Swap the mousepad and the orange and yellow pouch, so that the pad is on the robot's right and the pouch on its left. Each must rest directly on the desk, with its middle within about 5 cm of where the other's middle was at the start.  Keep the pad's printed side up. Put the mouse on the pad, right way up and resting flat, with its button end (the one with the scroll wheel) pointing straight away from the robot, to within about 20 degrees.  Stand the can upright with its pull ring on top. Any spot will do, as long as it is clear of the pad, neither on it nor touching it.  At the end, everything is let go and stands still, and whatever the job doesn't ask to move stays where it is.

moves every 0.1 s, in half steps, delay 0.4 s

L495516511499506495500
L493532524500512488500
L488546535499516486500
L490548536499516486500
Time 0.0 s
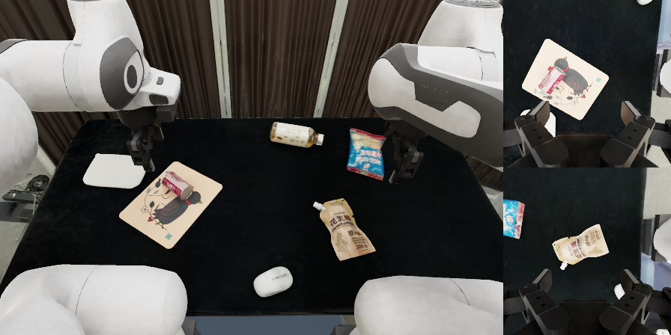C551 R574628360499600497492497400085e567541245 L446627369501600500497500400085e442540253

L493544535498516485500
L492542537497516482500
L490544536496516484500
L491542534498518485500
L491544534497518486500
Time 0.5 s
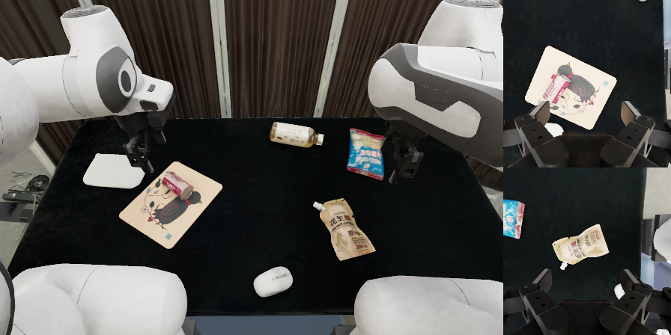C551 R574628360499600497492497400085e567541245 L443637376513599498484500401085e440536264

L490542536497516486500
L489544538495516485500
L492542537496516484500
L491544534493516484500
L491542534493516484500
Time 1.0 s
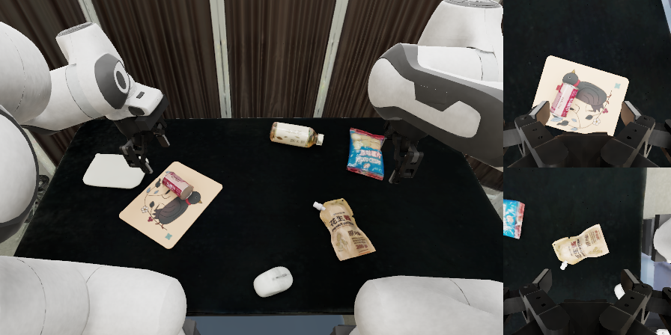C551 R574628360499600497492497400085e567541245 L440648385525597492469500405085e438534284

L490542536492516486500
L490542536494516487500
L489538533494516487500
L490536532494514487500
L491532527493512489500
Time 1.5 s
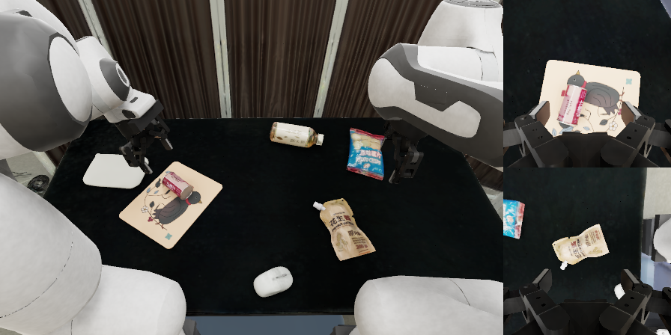C551 R574628360499600497492497400085e567541245 L438660393535592482455500410085e439536306

L493528526495512490500
L495524523495512492500
L493522519495510492500
L495522516495508492500
L497520517495506492500
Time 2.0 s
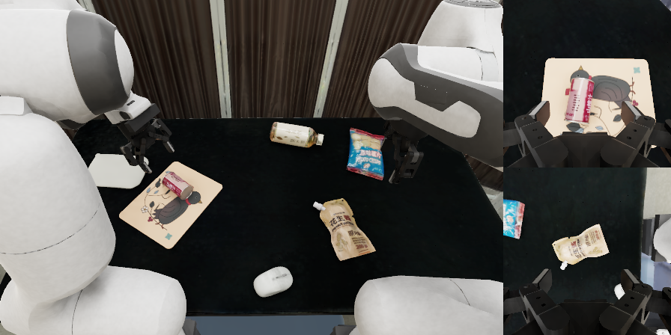C551 R574628360499600497492497400085e567541245 L435670400541587473444500417085e441543325

L498512511
L499508509498504496500
L499506506
L497510510498504496500
L498512511498504496500
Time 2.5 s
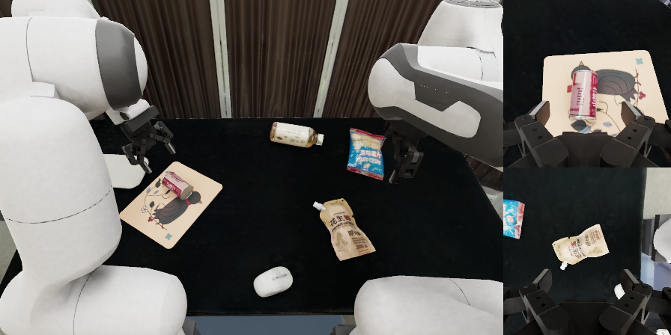C551 R574628360499600497492497400085e567541245 L434675404543584466439500421085e440549335

L500512512498504496500
L499510509498504496500
L500506504
hold
hold
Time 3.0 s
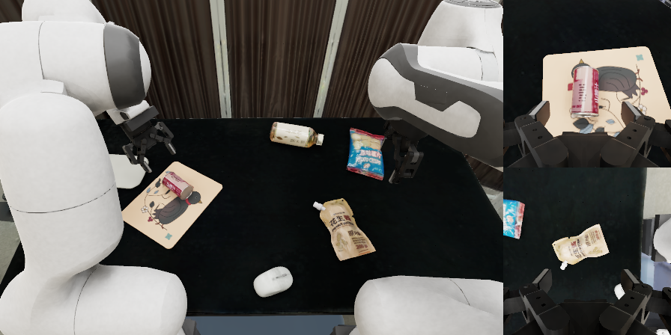C551 R574628360499600497492497400085e567541245 L433677406544582464436500423085e440552338

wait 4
L506516494
L512534488500498500500
L517550484
L519550484
L521542485
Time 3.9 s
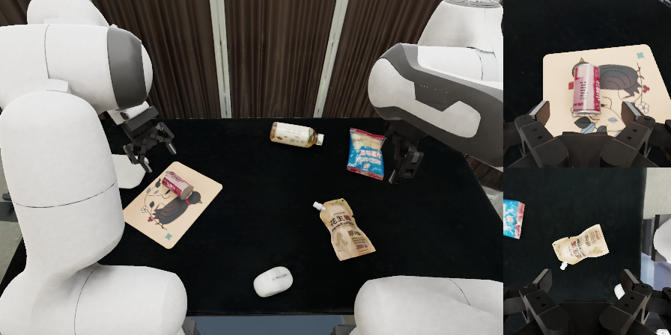C551 R574628360499600497492497400085e567541245 L433678406545581462435500424085e440554341

L521542485502498501500
L520544482
L520544482
L518536485
L516530489
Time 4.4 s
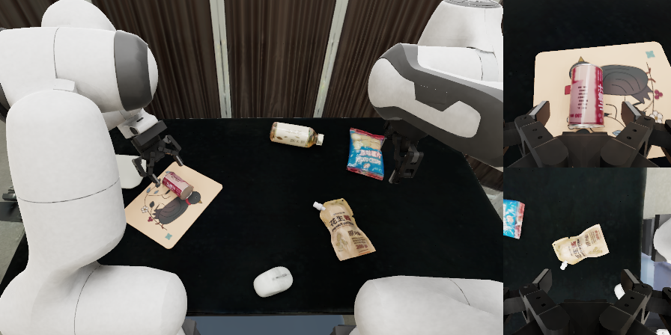C551 R574628360499600497492497400085e567541245 L439691401545581463437500423085e441556343

L507516492
L501506498
L499500502500500500460
L499500502500500500460
L498500499500500500460
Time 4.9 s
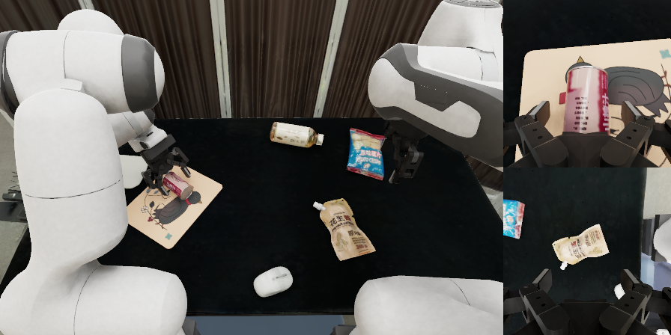C551 R574628360499600497492497400085e567541245 L443698398545581463437500423085e442558345

L498502499500500500460
L498502499500500500460
L500502500500500500460
L500500500499500502460
L500500500499500502460
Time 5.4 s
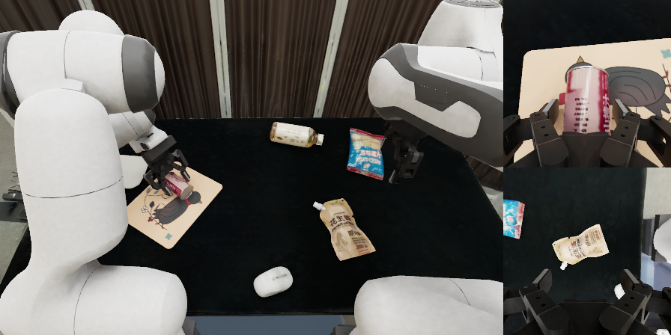C551 R574628360499600497492497400085e567541245 L443698398546581464437501423056e442558345

L500500500500500500460
hold
hold
hold
hold
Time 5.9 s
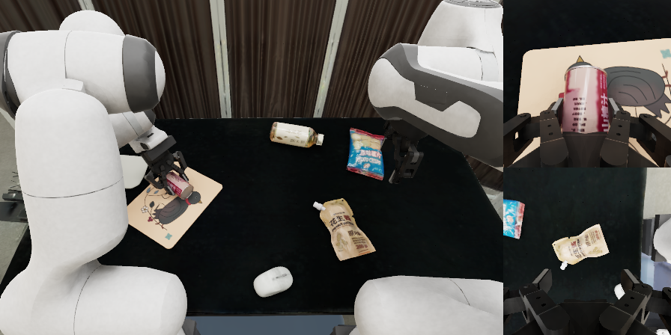C551 R574628360499600497492497400085e567541245 L443698398545581463437500423049e442557343

L500464500
L500428500
L498402499
L498406496
L501454494
L503488495
L502504497
hold
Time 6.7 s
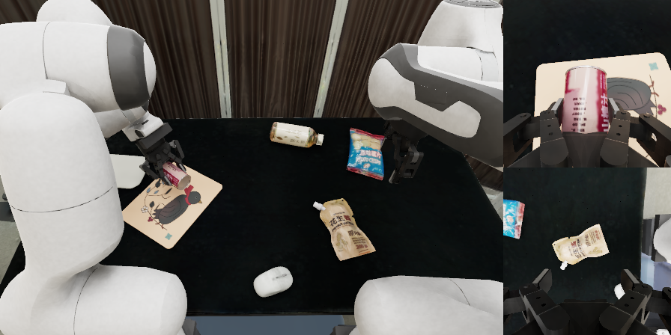C551 R574628360499600497492497400085e567541245 L442682399546581464437501422049e442551338

L499496502
hold
hold
hold
hold
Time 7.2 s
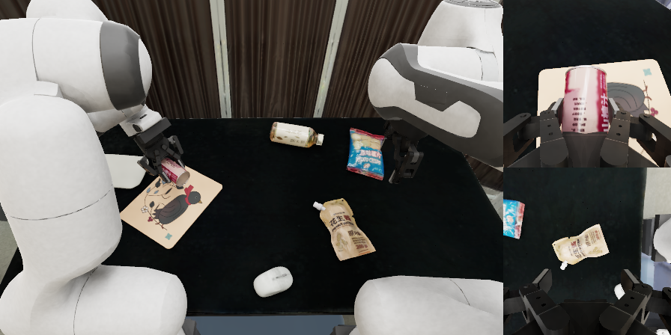C551 R574628360499600497492497400085e567541245 L442681399546581464437501423049e442549334

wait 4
L502500480507492511490
L503502460515484521490
L506500440521480527490
L505500438518478528490
L500504446517478529490
L502504447517478529490
L503502445516478531490
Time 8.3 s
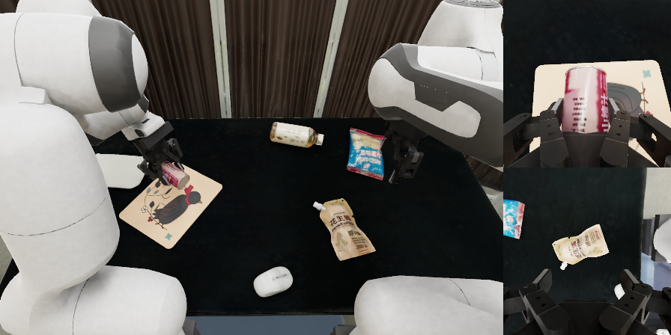C551 R574628360499600497492497400085e567541245 L443681392538589475445500417049e442543325

L501500444515478533490
L503500448513480533490
L501502452513480533490
L498500461511478532490
L497500466511478532490
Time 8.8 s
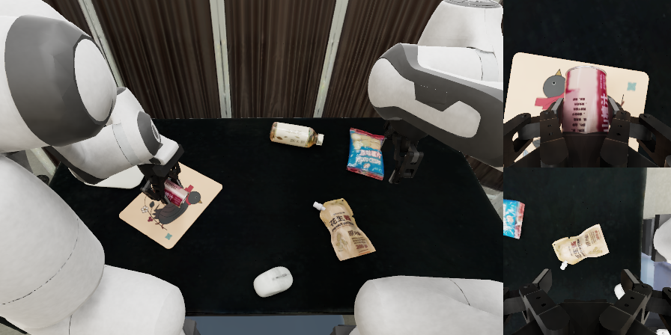C551 R574628360499600497492497400085e567541245 L443681378516598493463500407049e442535304

L500498472508478533490
L502500478507480535490
L501498475504480535490
L500498469504478535490
L502498459503478534490
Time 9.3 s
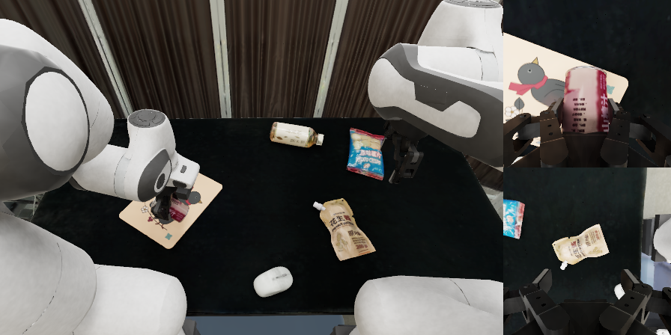C551 R574628360499600497492497400085e567541245 L444682367488599502482500402049e443533292

L504498451503480534490
L505498445500482531490
L504498444500482528490
L502500443498482527490
L505500442496482526490
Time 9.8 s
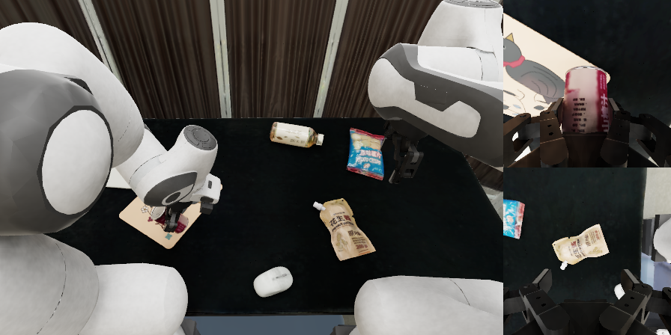C551 R574628360499600497492497400085e567541245 L444682357458591499502499400049e449533290

L509502442496482526490
L506500443494484525490
L505500442494484525490
L506500443493484524490
L508502449492486521490
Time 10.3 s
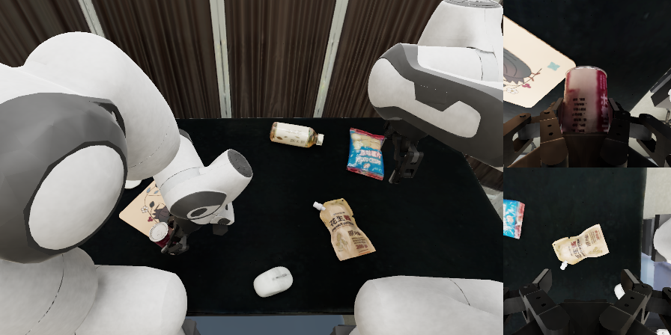C551 R574628360499600497492497400085e567541245 L444681341437577488519500402049e453534292

L507506453493486519490
L505518465496490514490
L504524474497492510490
L503530490
L501528498
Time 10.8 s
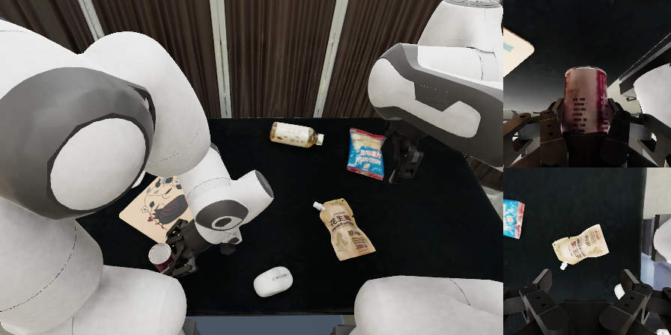C551 R574628360499600497492497400085e567541245 L445682327426562475532500405049e456536303

L501520503
L502516501
L502514501
L502518501
L501514498
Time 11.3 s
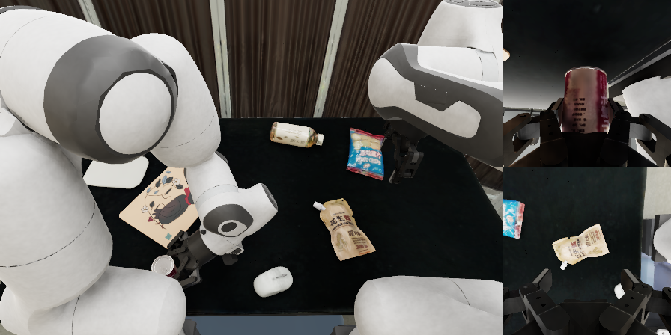C551 R574628360499600497492497400085e567541245 L445688324424558471535500407049e458540316

L502512501
L502512501
L503516499
L501512498500500500536
L502504501500500500536
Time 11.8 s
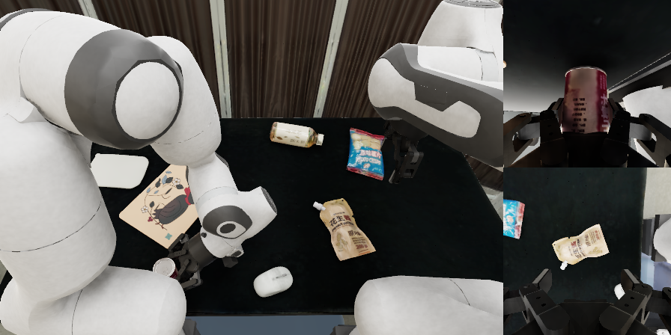C551 R574628360499600497492497400085e567541245 L445691324424558471535500406049e458542321

L502500501500500500536
L503500499498500499529
L503500499498500499521
L503500499498500499513
hold
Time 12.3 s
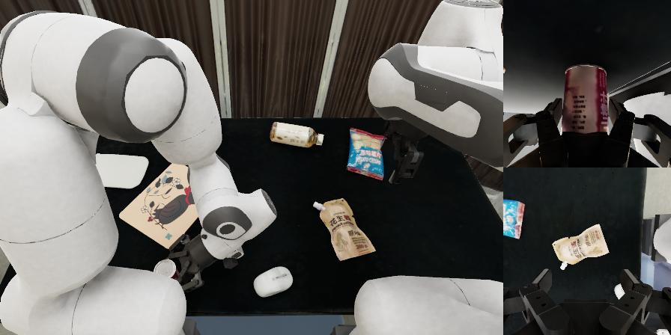C551 R574628360499600497492497400085e567541245 L445692324424558471535501406064e458543323

hold
hold
hold
hold
hold
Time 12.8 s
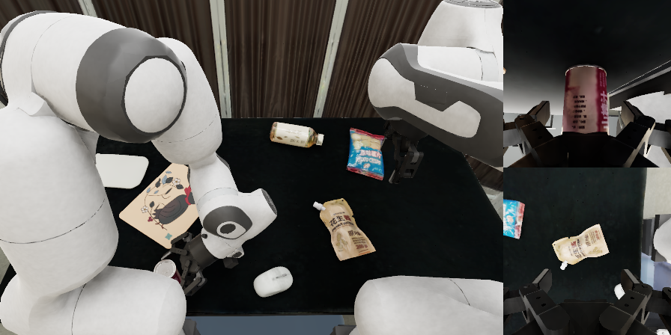C551 R574628360499600497492497400085e567541245 L446692324424558471536499407085e459542319

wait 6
L519476507
L538452514
L556424523
L562418521501502498500
L561444511502500492500
L555468505506498487500
L551494496507498481500
L553504497508500475500
L555508494510500471500
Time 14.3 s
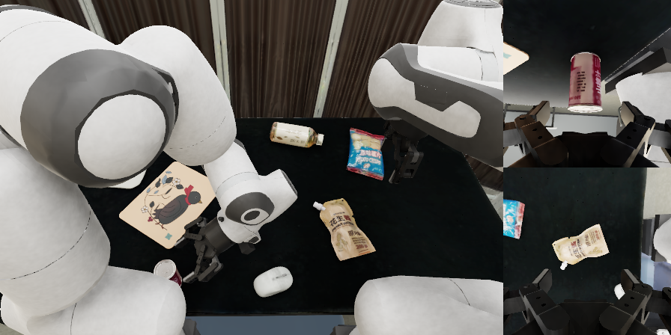C551 R574628360499600497492497400085e567541245 L459677329425561473535500406085e459537306

L552508492511500474500
L554510493511500474500
L555510494511500474500
L555510494510500471500
L553508494509500473500
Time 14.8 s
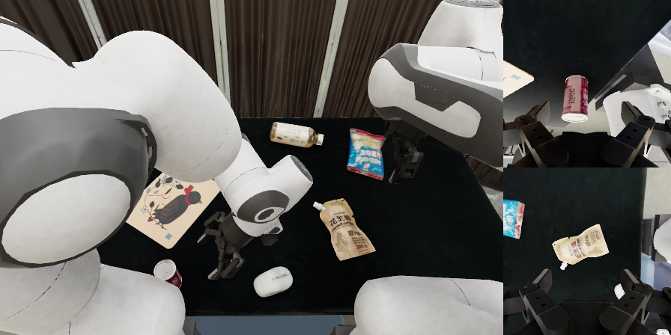C551 R574628360499600497492497400085e567541245 L474677328441577478536500407085e458534292

L555508494509498473500
L555510494511498474500
L553510494511500474500
L548508494510500476500
L544508496509500477500
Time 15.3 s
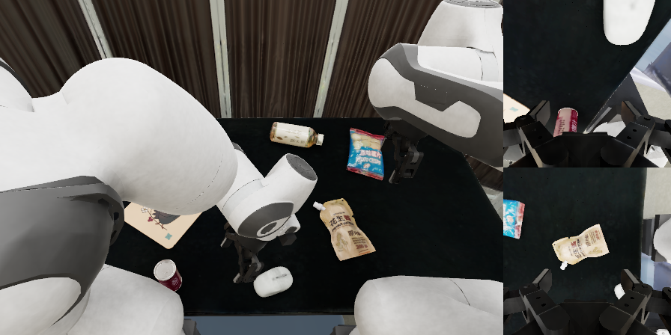C551 R574628360499600497492497400085e567541245 L489679327462591485536500407085e455534281

L540508496508500479500
L534508495506500483500
L533506496505500484500
L529504499506500487500
L525506497506500487500
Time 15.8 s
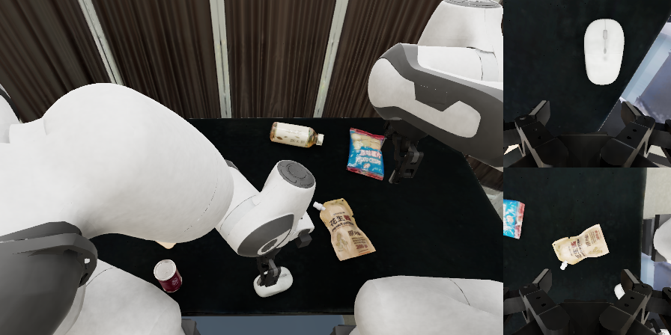C551 R574628360499600497492497400085e567541245 L502681326482598494536501407085e454534277

L514506497502500492500
L511504497501500494500
L513502501501498494500
L516502500502498492500
L514504497501500494500
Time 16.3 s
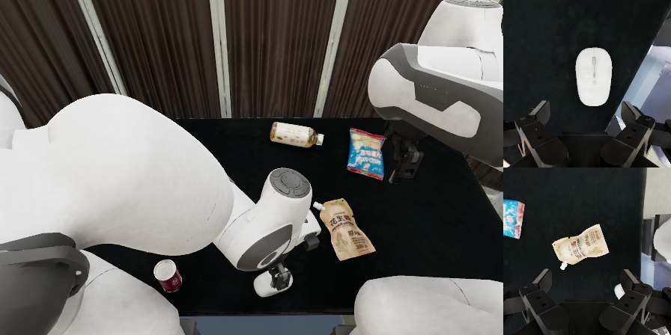C551 R574628360499600497492497400085e567541245 L509682325494600498536501407085e454534278

L513504498501500494500
L510504499501500494500
L504504500
hold
hold
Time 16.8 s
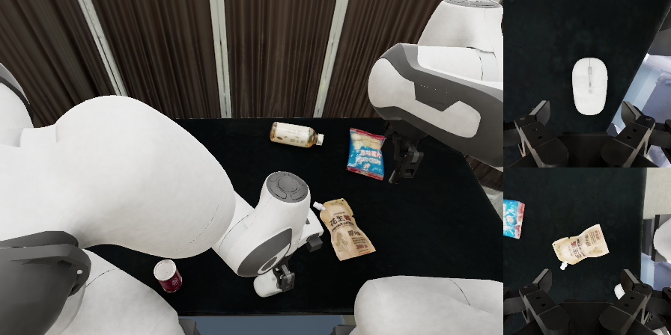C551 R574628360499600497492497400085e567541245 L513682325499600500537500407085e454534279

hold
L501520498
L500538496500498500500
L500552496
L501550498
L502546501
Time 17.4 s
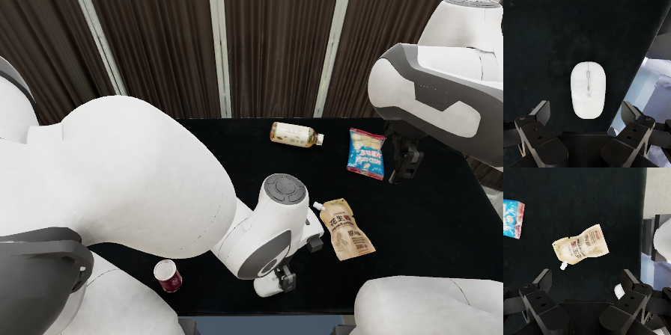C551 R574628360499600497492497400085e567541245 L513683325501600500537500407085e456534283

L502548501
L501544503e524526592
L500542500e531528573
L501526498
L502506504
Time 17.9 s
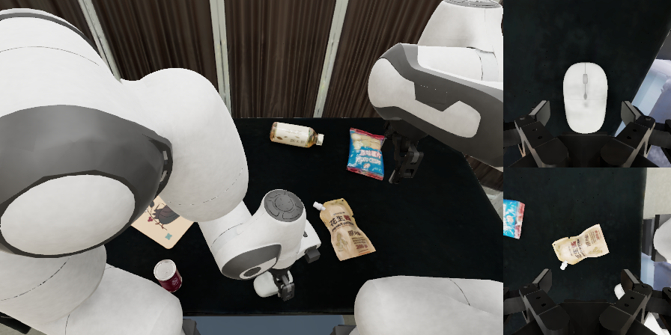C551 R574628360499600497492497400085e567541245 L513695324501600500537500407085e463537300

L501494503503498499460
L497498498502498501460
L499500497500500500460
L501500503500500500460
L499500502500500500460
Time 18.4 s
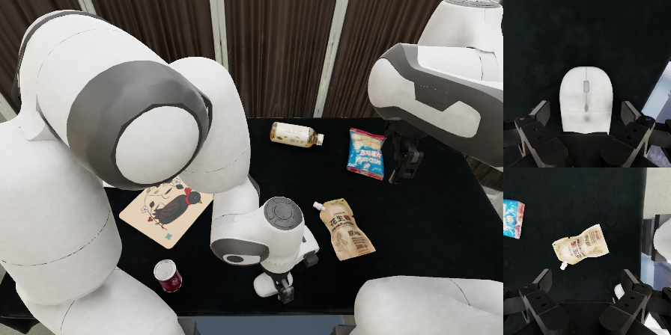C551 R574628360499600497492497400085e567541245 L513700324501600500538500407082e467540312

L498500499500500500460
L498500499500500500460
L498500499500500500460
hold
hold
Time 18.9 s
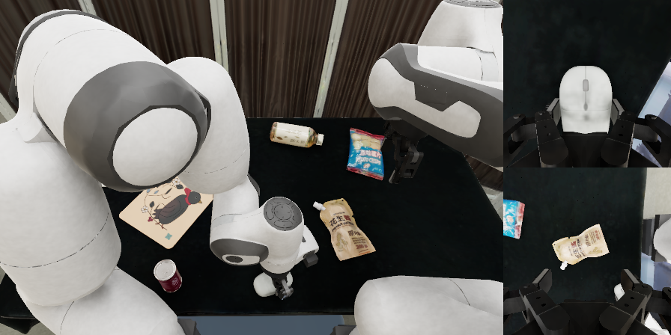C551 R574628360499600497492497400085e567541245 L513700324501600501538500408057e466540310

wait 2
L500474500
L500450500
L498430503
L496428500e468472329
L500450493e479484373
L500464493e484492411
L501482491e490496454
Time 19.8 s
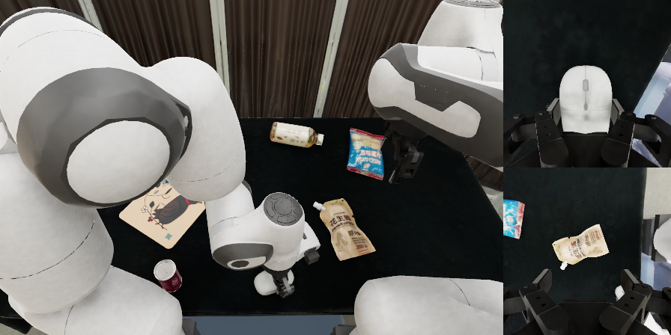C551 R574628360499600497492497400085e567541245 L513694325501600501538501408057e463537302

L504496498
L504502505
L505498503
L504498500
L504498500
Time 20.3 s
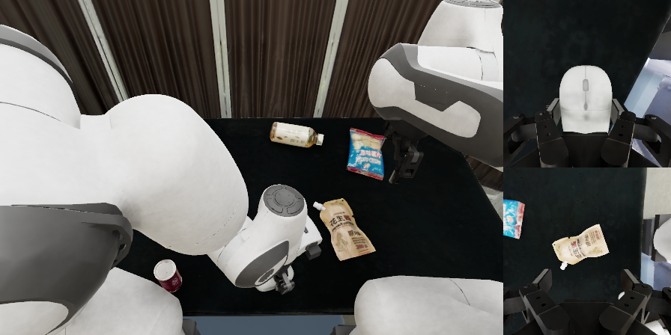C551 R574628360499600497492497400085e567541245 L513688324500600500538500408057e459534284

hold
hold
hold
hold
R493518508500504500500 L486500519500496500490
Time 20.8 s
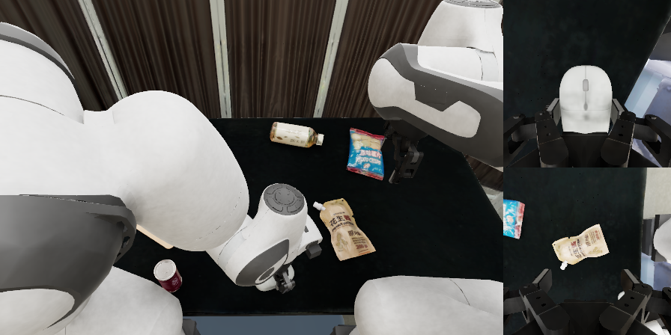C551 R574628360499600497492497400085e567541245 L513688324501600500538500408057e460534285

R485538514500510500500 L473502537500492500490
R479554520500512500493 L462502552500490500490
R478554522500512500493 L464502548500492500490
R478550522503512499492 L466502545500492500490
R478552522503512499500 L464504544500492500490
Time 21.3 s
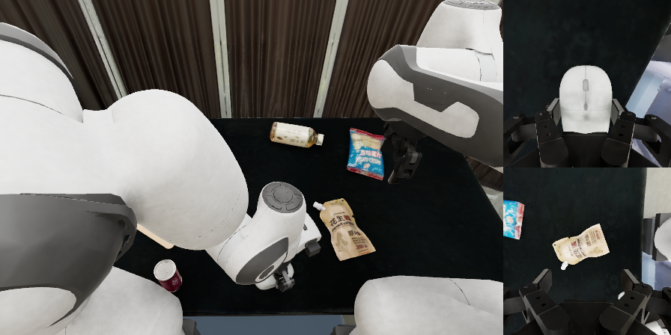C551 R573631361499600497488497401085e567540247 L511688328501600501541500409057e459534286

R477554519500512500494 L461504544500492500490
R479552520500512500500 L461504542500492500490
R478550524500512500493 L457504540499492502490
R478552522503512499500 L456504539499492502490
R478552522502512501493 L454504538500492500490
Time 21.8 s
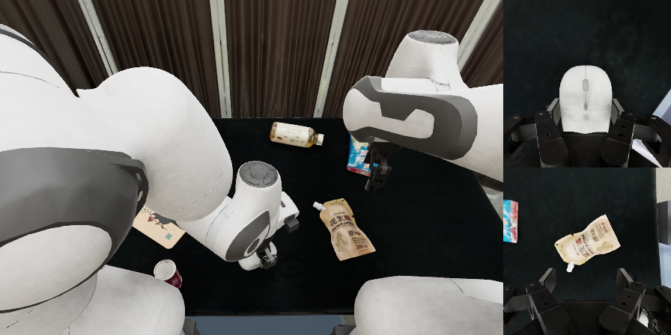C551 R568645366499600498477497403074e566537257 L501688340501600501549500413057e458534290

R478552522502512501500 L455502536500492500490
R478552522500512500494 L454504533500492500490
R478552522501514498500 L451504534500492500490
R478552522501514498493 L451504534500492500490
R480552521500512500500 L453504532500492500490
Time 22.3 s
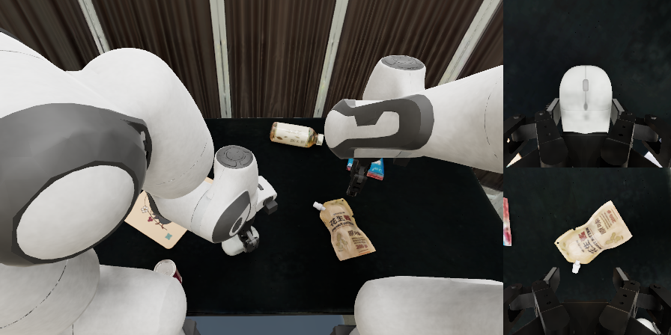C551 R563658371499600499467498406064e566534271 L490688350500600501556501417057e456534294

R482548522500510500494 L453502532498492499490
R483546520501510498500 L451502531498492499490
R484540518501510498495 L449504530500492500490
R486538515501510498500 L452504529499492502490
R490532517500508500500 L451504531500490500490
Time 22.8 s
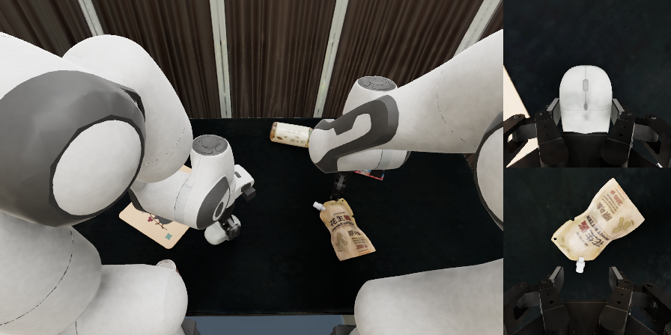C551 R557672375499600499456499410056e565533287 L477689358500600501562501422057e454534298

R489530514500506500500 L451504534498490499490
R490528513500506500500 L453504535500492500490
R491526511501506498500 L455504536499492502490
R492522509501506498495 L456504539499490502490
R491520511500504500495 L455504536498490499490
